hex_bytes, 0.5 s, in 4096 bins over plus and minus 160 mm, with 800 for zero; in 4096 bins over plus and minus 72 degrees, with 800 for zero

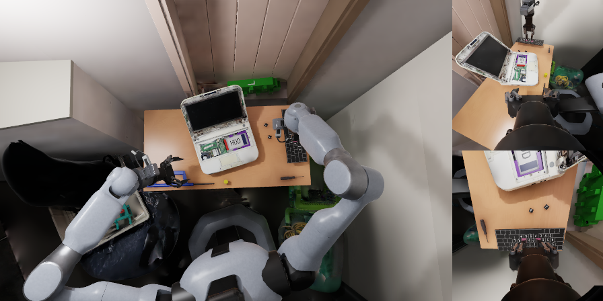R 298 1312 255, 17 99 1, -8 0 100, 35. L -169 1237 93, 62 76 19, 34 -4 -94, 86. Camera 1363, 0 99 14, 100 0 0

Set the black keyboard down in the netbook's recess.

C2760C58B7527EA49AFFF8008008008008008000A2
